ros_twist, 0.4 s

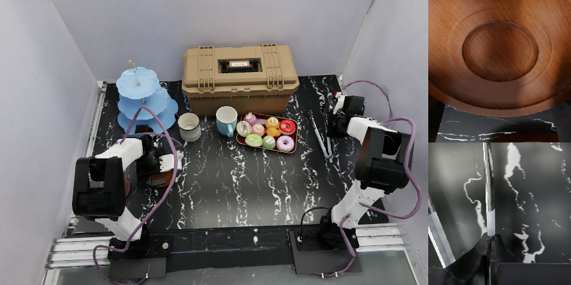R 396 -413 41, 57 -8 -82, -14 -99 0, 2. L 259 303 18, 3 -11 -99, -100 -8 -2, 89. Camera -163 50 934, 52 0 -86, -4 -100 -2

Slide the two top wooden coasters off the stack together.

right_twist: {linear: {x: 0.001, y: 0.002, z: 0.001}, angular: {x: 0.00, y: 0.00, z: 0.00}}
right_gripper: {position: 0.000}
left_twist: {linear: {x: 0.010, y: -0.123, z: -0.002}, angular: {x: 0.00, y: 0.00, z: -0.40}}
left_gripper: {position: 0.088}
